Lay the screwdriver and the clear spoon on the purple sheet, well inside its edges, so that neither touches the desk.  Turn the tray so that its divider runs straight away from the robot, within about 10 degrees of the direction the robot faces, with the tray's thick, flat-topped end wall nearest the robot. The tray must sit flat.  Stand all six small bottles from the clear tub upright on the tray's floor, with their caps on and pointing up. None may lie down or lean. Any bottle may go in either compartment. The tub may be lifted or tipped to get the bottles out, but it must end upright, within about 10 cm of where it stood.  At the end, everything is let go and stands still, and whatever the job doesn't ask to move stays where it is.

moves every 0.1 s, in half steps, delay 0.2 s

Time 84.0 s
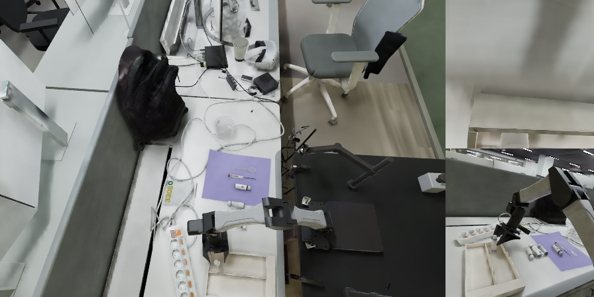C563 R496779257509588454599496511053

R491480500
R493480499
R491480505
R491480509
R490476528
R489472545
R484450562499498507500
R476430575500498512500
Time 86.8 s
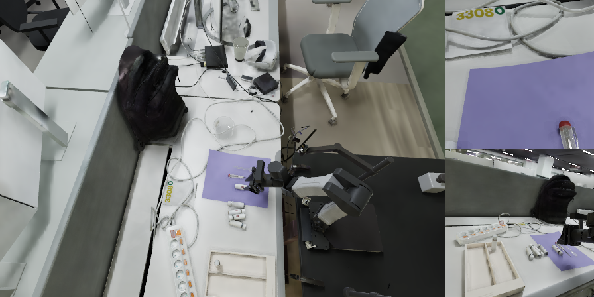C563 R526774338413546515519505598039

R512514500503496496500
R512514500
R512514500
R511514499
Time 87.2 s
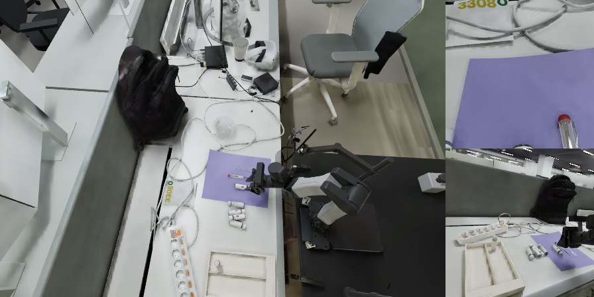C563 R527776338413547515517501599039

R510514497
R505510497
R502504499
hold
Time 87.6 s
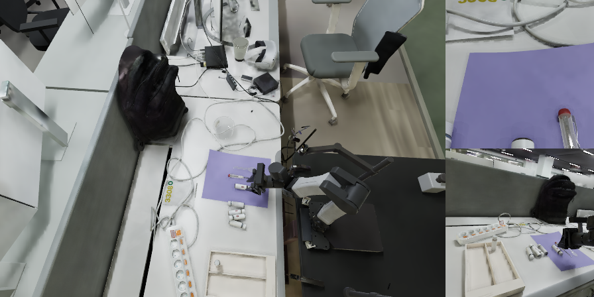C563 R528777338414548514516501599039

hold
hold
R497504502
R493508504
R483524507
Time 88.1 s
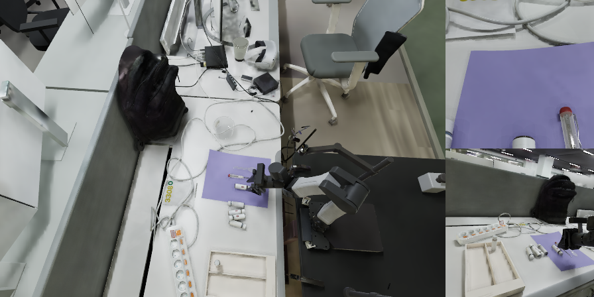C563 R528777338413548513516501599039

R474532510
R475540509
R476534511
R477518513
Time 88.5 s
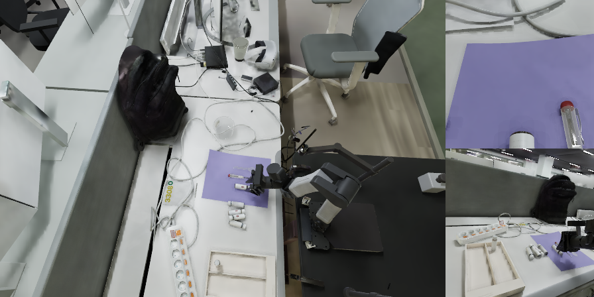C563 R528783339414549513516501599039

R480508509
R478496510
R479490512
R480488509
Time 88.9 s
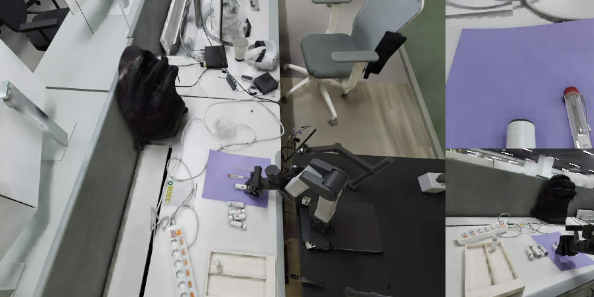C563 R528788339414550513516502599039

R480488509
R480488509
R480488509
R483490510
R490494506
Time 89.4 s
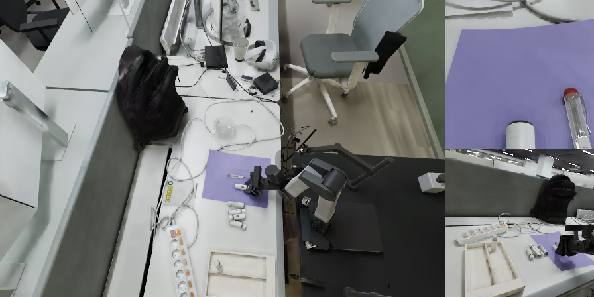C563 R527788339414550513516501599039

R495498503
hold
hold
hold
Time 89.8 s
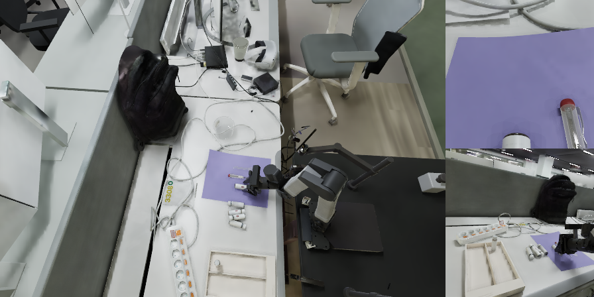C563 R525787340414548514516500599039

hold
hold
R500500500500498500461
R500500500500498500461
R500500500500498500476
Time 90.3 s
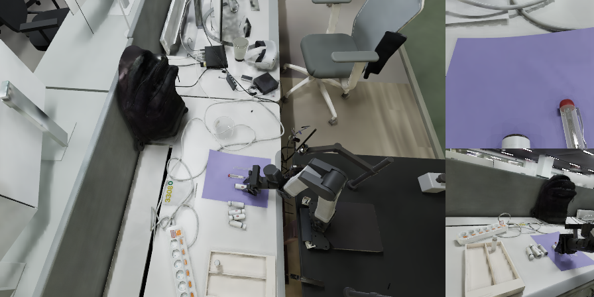C563 R525787340414548514517501599031

R502500499500500500482
R502500499500500500482
R502500499500500500482
R502496499
